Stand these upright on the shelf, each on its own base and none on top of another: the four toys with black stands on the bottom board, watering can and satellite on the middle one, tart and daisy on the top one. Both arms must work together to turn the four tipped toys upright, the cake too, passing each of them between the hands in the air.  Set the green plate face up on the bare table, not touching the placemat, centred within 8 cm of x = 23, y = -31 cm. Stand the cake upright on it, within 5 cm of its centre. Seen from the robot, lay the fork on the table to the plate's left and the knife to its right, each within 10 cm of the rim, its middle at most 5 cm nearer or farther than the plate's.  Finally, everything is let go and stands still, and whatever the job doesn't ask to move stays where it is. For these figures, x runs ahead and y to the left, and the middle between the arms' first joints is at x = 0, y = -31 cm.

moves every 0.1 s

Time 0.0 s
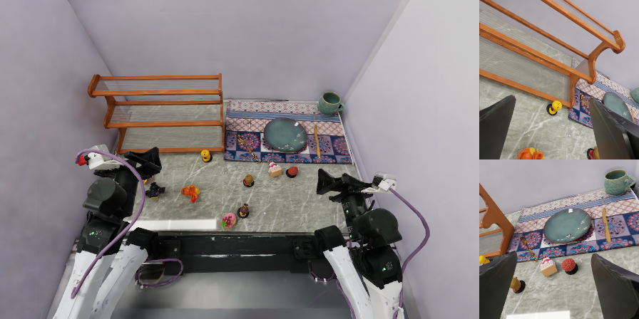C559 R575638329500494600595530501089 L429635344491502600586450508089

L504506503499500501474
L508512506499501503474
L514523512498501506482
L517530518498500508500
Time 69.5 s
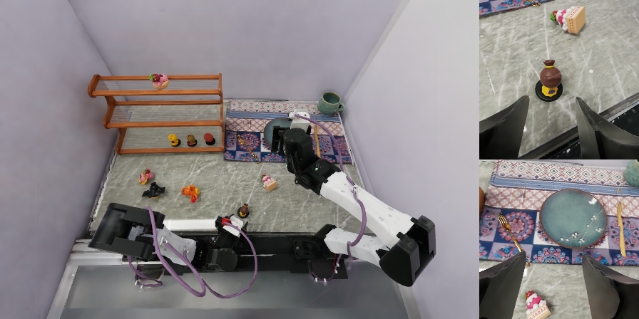C559 R544650371502529596600493500068 L505693311546518587588499453057

L498502500
L498502500
hold
hold
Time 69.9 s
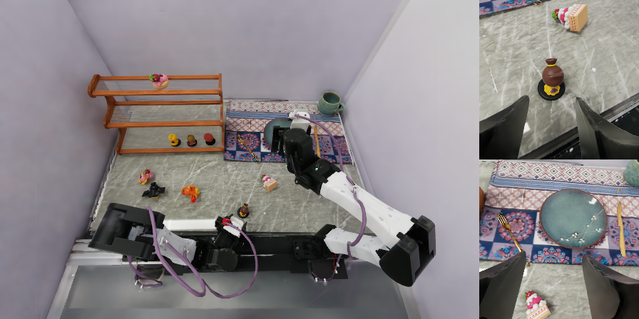C559 R544650371502529596600493500068 L504694311546519587588501453057

hold
hold
hold
L503493504500497499500
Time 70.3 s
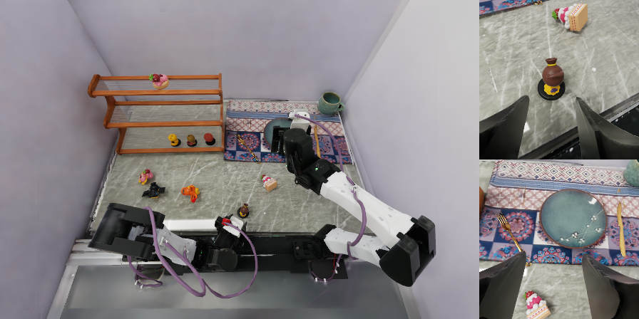C559 R544650371502529596600493500068 L504694311546519587588501453057

L506487508500494499500
L508481512500491499500
L508478515500489499500
L502485514501491500500
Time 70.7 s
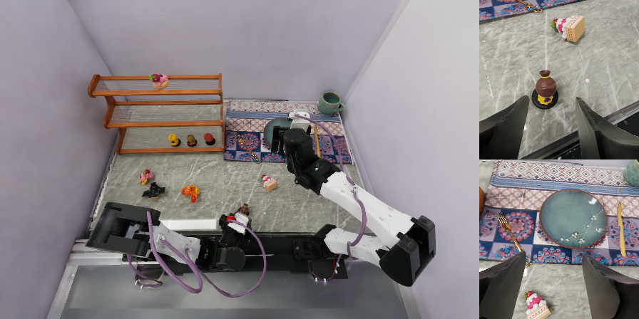C559 R544650371502529596600493500068 L508689313541518589591498458057

L497494511501494502500
L494499507501496502500
L495499506501497501500
L496498505501497500500
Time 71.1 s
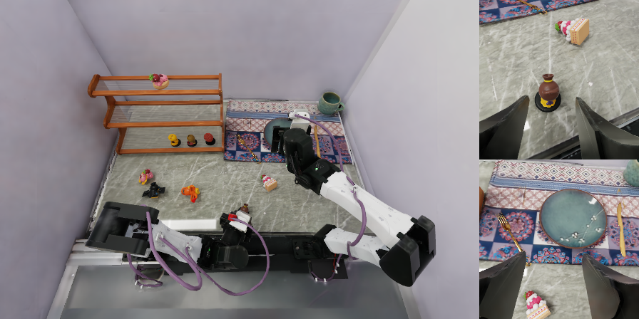C559 R544650371502529596600493500068 L508689314539519590592500460057

L497497505
L498497505
L499498503
L500498501
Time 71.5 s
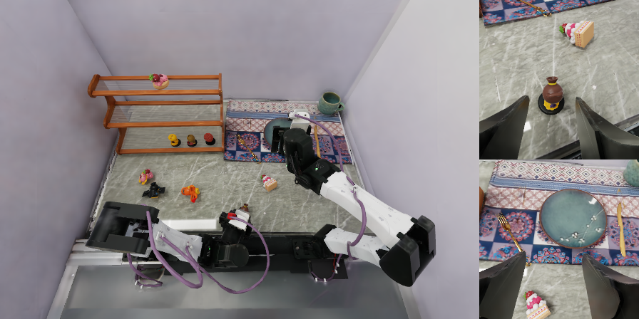C559 R544650371502529596600493500068 L507688315537518591593501462057

hold
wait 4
L502505503
L504510507
L506519513
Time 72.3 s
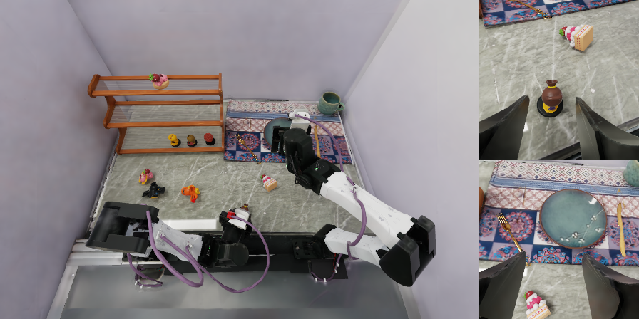C559 R544650371502529596600493500068 L507688316536517592593498464057

L506528516
L506531514500504503500
L504524508499505503500
L504520505499506502500
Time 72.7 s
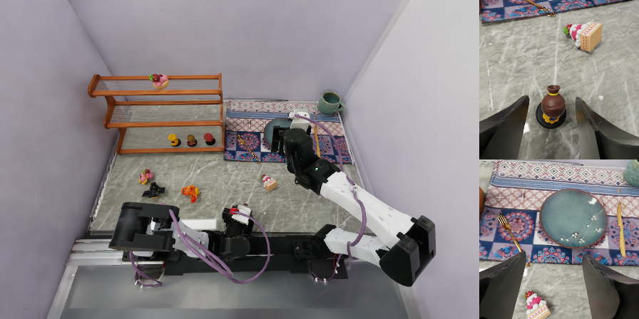C559 R544650371502529596600493500068 L508694321534517593594499466057

L504517504499505501500
L503521504499505503500
L501522504500504504500
L500520503500505504500
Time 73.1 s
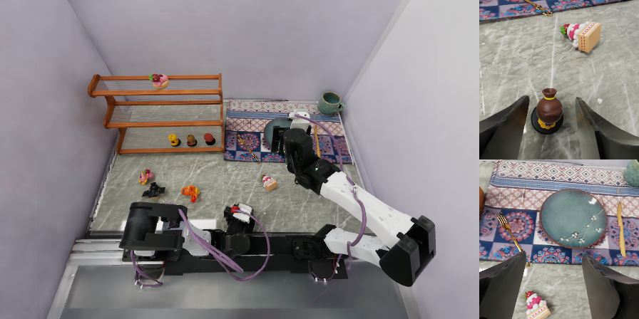C559 R544650371502529596600493500068 L510696323535517592594497465057

L500519503500504503500
L500518504499504503500
L499517503499504504500
L499515501499504504500
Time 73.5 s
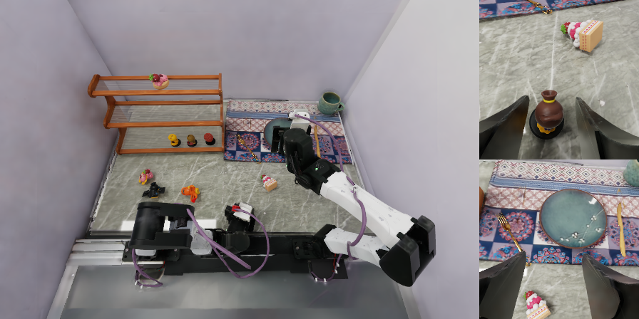C559 R544650371502529596600493500068 L511698325535516592594497465057

L499513499499505504500
L499513498499504504500
L498513498499504504500
L497513499500504504500
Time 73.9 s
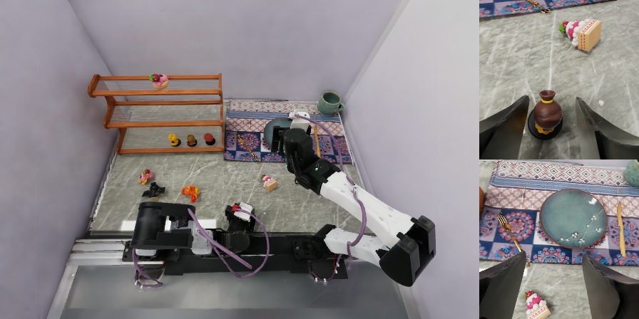C559 R544650371502529596600493500068 L511699324536517592593497464057

L497511499500503504500
L497507499500502503500
hold
hold
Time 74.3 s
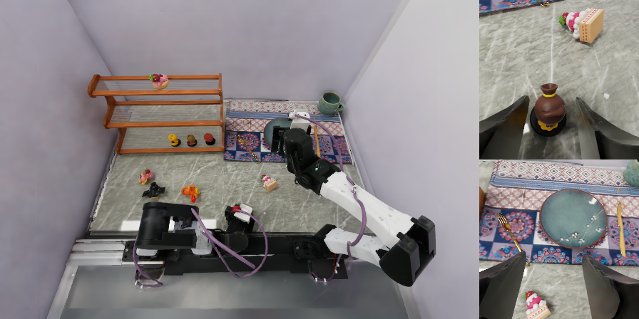C559 R544650371502529596600493500068 L511702324538518591592500462057

hold
hold
L500499500500500500460
L500499500500500500460
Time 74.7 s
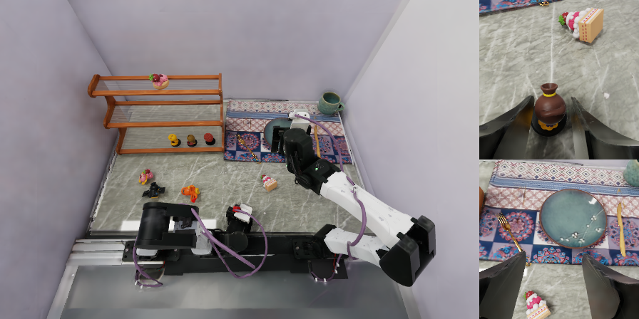C559 R544650371502529596600493500068 L510702324538518591592500461038

L500499500500500500460
L500499500500500500470
L500499500500500500470
L500499500500500500470
L500492500
L500484500
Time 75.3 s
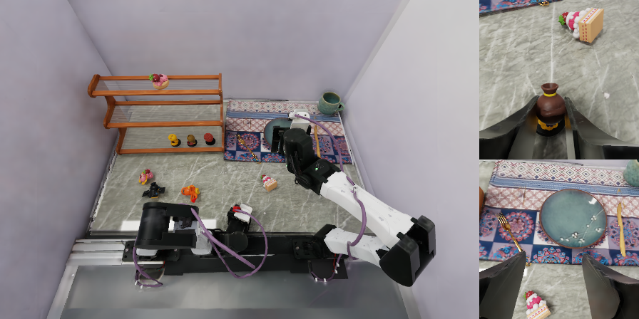C559 R544650371502529596600493500068 L510701324538518591592501461031

L492475507499499499490
L484470513
L473477522499498499490
L467488526498498500490
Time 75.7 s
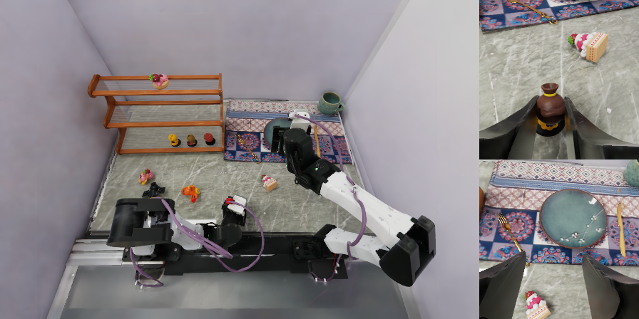C559 R544650371502529596600493500068 L505692329536517592593496464031

L466497526
L468498526498500501490
L471494525498500499490
L474490525498501497490
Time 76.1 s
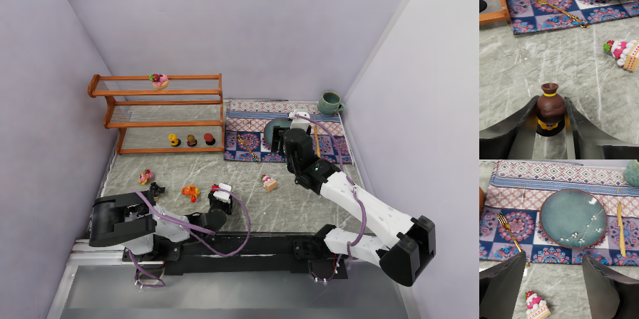C559 R544650371502529596600493500068 L492692338532520593595497468031

L475489525499501496490
L473491525499502497490
L474494524498502498490
L474494524498502498490
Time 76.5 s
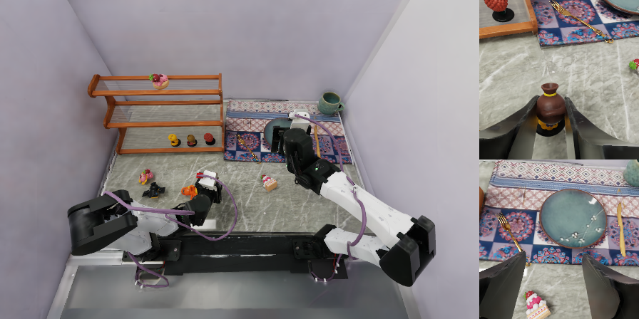C559 R544650371502529596600493500068 L482689347529520594596493472031

L475493523499503498490
L473495523499503500490
L472497522499502501490
L473496523499502501490
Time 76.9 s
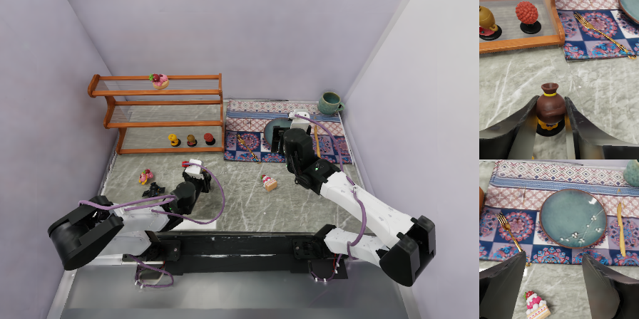C559 R544650371502529596600493500068 L470687356525520595597491477031

L474496522499502501490
L484498515499503501490
L485497515500503501490
L483495518501503501490
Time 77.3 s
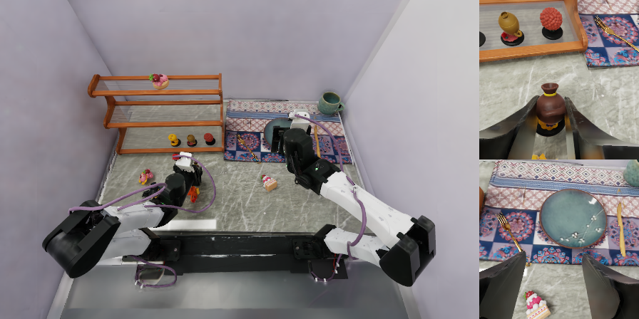C559 R544650371502529596600493500068 L460687362521522595598491480031

L474492524502500501490
L480492521
L484490521503501501490
L483488525504501501490
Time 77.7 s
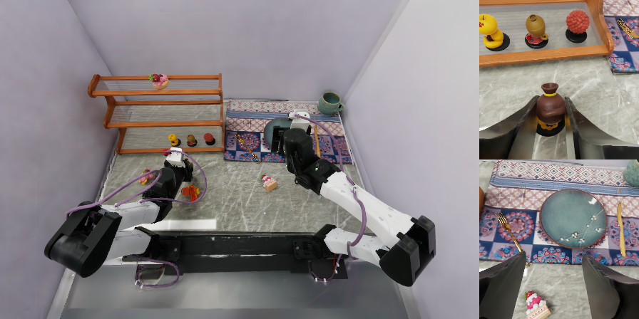C559 R544650371502529596600493500068 L449688367516524596599493485031

L474484532505499501490
L480482529506499501490
L482479529508500501490
L481479530508500501490
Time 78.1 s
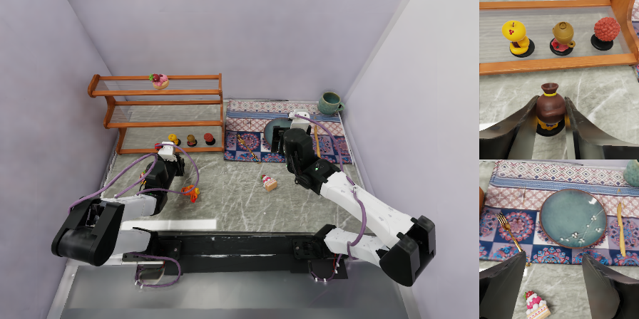C559 R544650371502529596600493500068 L439689373510525596599495490031

L473478535509498502490
L477478532509498501490
L478477532510499502490
L477477533510499502490
